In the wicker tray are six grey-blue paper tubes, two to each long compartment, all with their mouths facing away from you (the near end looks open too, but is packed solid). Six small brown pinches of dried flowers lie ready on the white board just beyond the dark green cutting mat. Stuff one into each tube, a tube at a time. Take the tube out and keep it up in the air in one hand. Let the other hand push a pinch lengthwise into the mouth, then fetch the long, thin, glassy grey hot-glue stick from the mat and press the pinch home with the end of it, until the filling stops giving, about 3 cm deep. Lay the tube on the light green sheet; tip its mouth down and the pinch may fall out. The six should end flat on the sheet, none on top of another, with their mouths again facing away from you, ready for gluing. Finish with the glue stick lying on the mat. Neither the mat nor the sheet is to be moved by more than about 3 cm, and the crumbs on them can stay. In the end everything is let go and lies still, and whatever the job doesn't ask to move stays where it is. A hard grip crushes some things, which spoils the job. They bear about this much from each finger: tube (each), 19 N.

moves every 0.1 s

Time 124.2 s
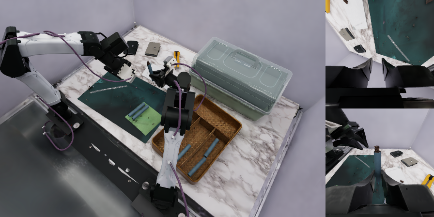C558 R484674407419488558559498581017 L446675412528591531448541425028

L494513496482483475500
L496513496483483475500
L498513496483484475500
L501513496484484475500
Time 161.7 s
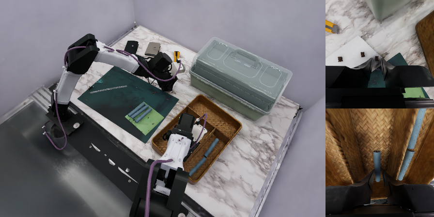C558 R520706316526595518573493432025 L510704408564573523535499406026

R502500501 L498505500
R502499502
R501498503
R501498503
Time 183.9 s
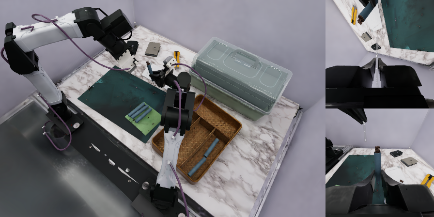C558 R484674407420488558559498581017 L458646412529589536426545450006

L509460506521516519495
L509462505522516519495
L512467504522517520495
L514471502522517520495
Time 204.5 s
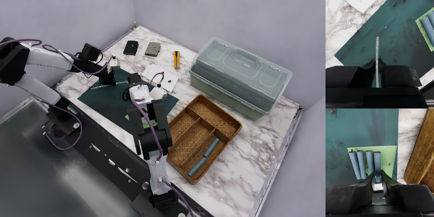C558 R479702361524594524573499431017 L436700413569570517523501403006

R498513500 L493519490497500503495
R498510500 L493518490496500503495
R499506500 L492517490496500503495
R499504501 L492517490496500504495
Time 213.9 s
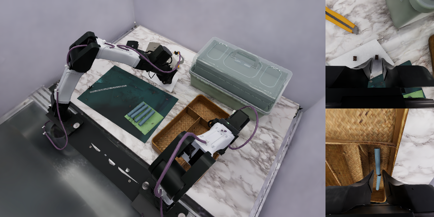C558 R553698322518594529576505436025 L509702420560573533548500412026

R498523500 L500508501500505500500
R497521499 L499508501500504500500
R497520500497499501500 L498509501500504500500
R497521500497499501500 L497510501
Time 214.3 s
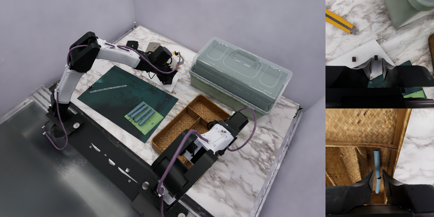C558 R554701323519594529576504436025 L509703419561573532547500412026

R498521501497499501500 L496510501
R497519500497499501500 L497508502
R496516499496499502500 L498507502
R495513498496499502500 L499505503
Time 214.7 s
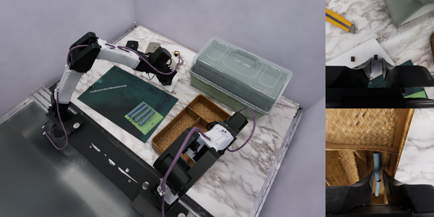C558 R555703323520593530576504436025 L509704419561573531546500411026

R495513497496499502500 L498505503
R495512498496499502500 L498505503
R495511498496499502500 L498505503
R495510497497499502500 L498505502
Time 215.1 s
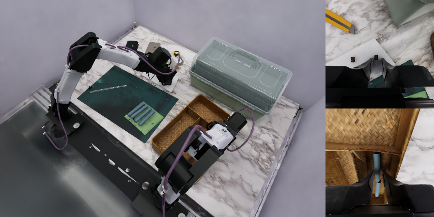C558 R554705323518594528577504436025 L509704419561573531545500411026

R496506497 L498504501
R498503498 L499502500
hold
hold
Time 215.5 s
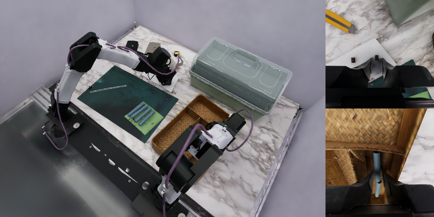C558 R553706323518595527577504436025 L509705420562573530544500410026

hold
R500500500500500500494 L499500500500499501494
R500500500500500500494 L499500500500499501494
R500500500500500500488 L499500500500499501488
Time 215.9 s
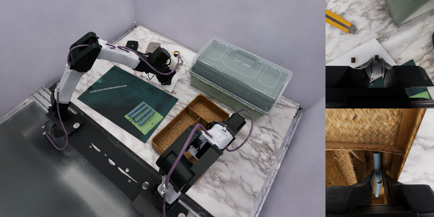C558 R553706323518595527577504436019 L509705420562573530544500410020

R500500500500500500489 L499500500500499501489
R500500500500500500490 L499500500500499501490
R499500500500500500491 L499500500500499501493
R500500500500500500494 L499500500500499501494
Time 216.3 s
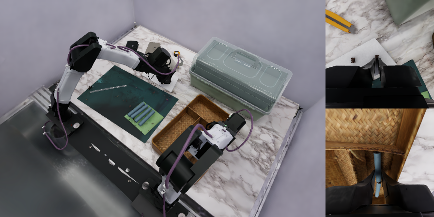C558 R553706323518595527577504436017 L509705420562573530544500410005

R500500500500500500494 L500500499500500500495
R500500499500500500504
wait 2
R500492500 L500493500500500500504
R500485500 L499485500
R500468500 L499475500503505505500
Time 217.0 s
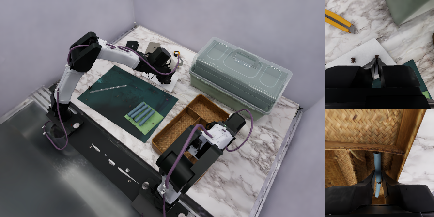C558 R553706322517595526577504436017 L508705420561573530544500410004

R500451500 L499464500507510510500
R502435501503498499500 L497456500511515512500
R503427503506495498500 L495451502514518513500
R498431503511490500500 L487456500516520514500
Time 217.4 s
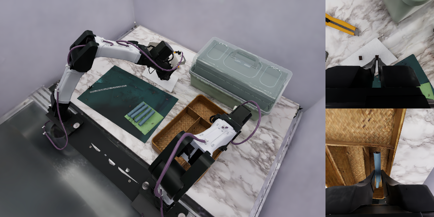C558 R554691324519594529578503438017 L507698421554579528533511406004

R493438503514485503500 L482455498516522515500
R486448510518482505500 L479452498517523514500
R482454519521479504500 L478446499517523512500
R475463533522478503500 L479442501517522510500
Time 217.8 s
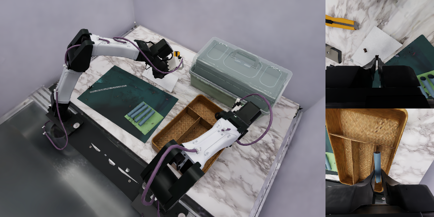C558 R552680326512589543585513449017 L498694420544586527511525404004

R472469542523478503500 L480443501517522509500
R478474537520483502500 L486452501514517506500
R478476542521483501500 L486456500513517506500
R478478544522483500500 L484459499513517507500
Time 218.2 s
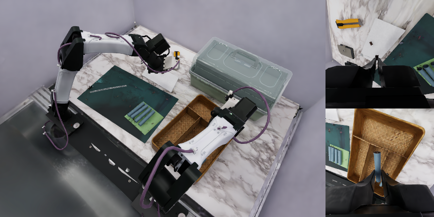C558 R546676335501583556591522465017 L493687421539587530492535407004

R481480540520485499500 L486462499512515506500
R477482542521484500500 L484460499512516507500
R476483543522484501500 L481460498513517508500
R479484538520486501500 L482465498511515507500
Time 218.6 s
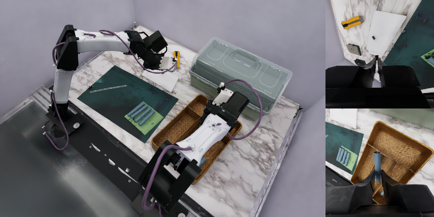C558 R540675345493574567595526481017 L488680421535588532476542412004

R477484541521485502500 L480465498512516508500
R476484544521485503500 L477466498512516509500
R479486539519486503500 L479471497511514508500
R475488541519485504500 L477470497511515509500
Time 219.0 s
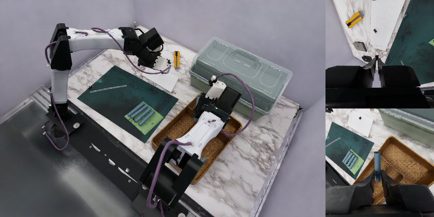C558 R534673356484563576596528497017 L482675422531588535461546420004

R475487542520484504500 L477469497512516510500
R477486537518486504500 L479471498511515509500
R474486538520484504500 L478470498512516510500
R472486538521484504500 L478470497512517510500
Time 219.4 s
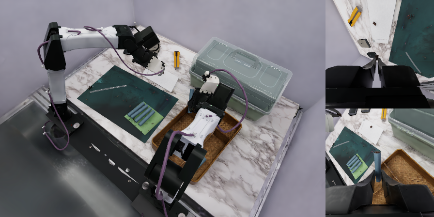C558 R528673366474552581595529512017 L477670422527588539446548430004

R475486533519486503500 L480474497511514509500
R471487535520484503500 L482473495511515510500
R470486536521483503500 L483472495512516511500
R474485531519485502500 L485476495510514509500
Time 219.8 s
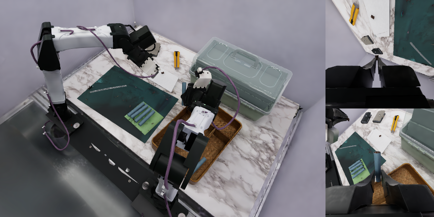C558 R521674376463540584592528528017 L473665421524587543433547443004

R470487531519484503500 L486476493511515510500
R468487531520483503500 L488475493512516511500
R472486527519485502500 L491478493511514510500
R468489527519484502500 L494478491511515511500
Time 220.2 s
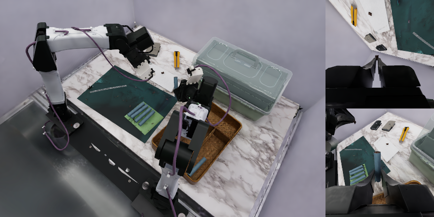C558 R513675384452528583587526542017 L471661419521586547421544456004

R466486528521483502500 L495478490512515511500
R470485524520485502500 L495479492511513510500
R467487526520483502500 L500478490512514510500
R467483528522483501500 L502477489512515510500
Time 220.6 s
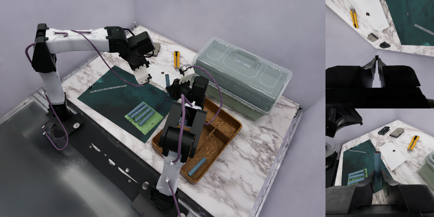C558 R503678391441517579580522555017 L472660417518584552412537471004

R472479526521485500500 L503477490511513509500
R469477528523484500500 L508477487512514509500
R468476528524484501500 L512476487513514510500
R473476526523485500500 L513477489512513508500
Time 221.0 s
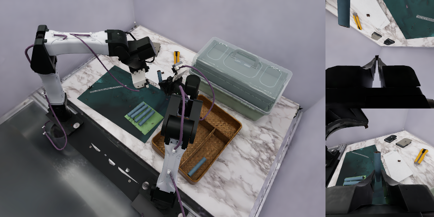C558 R494679399431504572572514568017 L474656412518581556406530486004

R473480524521486500500 L515481489511512509500
R476481519519487500500 L513486491510511509500
R479479519518488500500 L513488492510510509500
R481482516516489500500 L511488492509509508500
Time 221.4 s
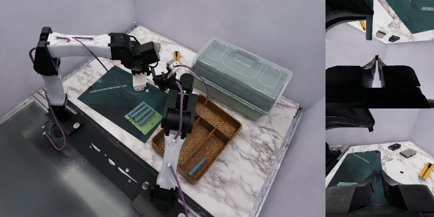C558 R487678405424494564564505577017 L478654409517578560403523498004

R485484511512491500500 L508488494507507506500
R491484507509494500500 L506492497506504503500
R496484504507496500500 L504496499504503502500
R499485503506497499500 L503500499504502501500
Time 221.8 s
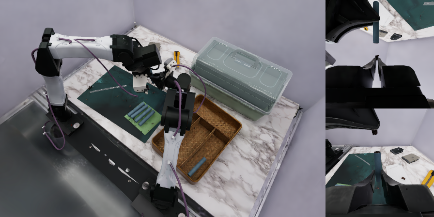C558 R484677407420490560560501580017 L480654408517577562402520502004

R499487503505498499500 L504503499503502501500
R500489503504498499500 L504506499503501500500
R500489504504498499500 L504509498503501501500
R500490503503499499500 L503509498503501501500
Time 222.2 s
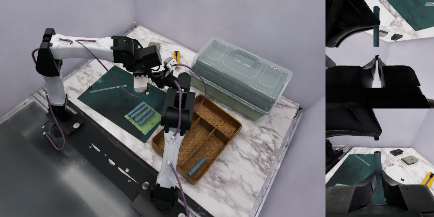C558 R484675407420489559559499581017 L480655408517576562402520503004

R500494502 L503506498
L502503499
hold
hold
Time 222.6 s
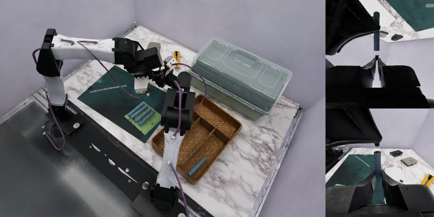C558 R484675407419489558559498581017 L481656408518576563402520503004

hold
hold
hold
hold
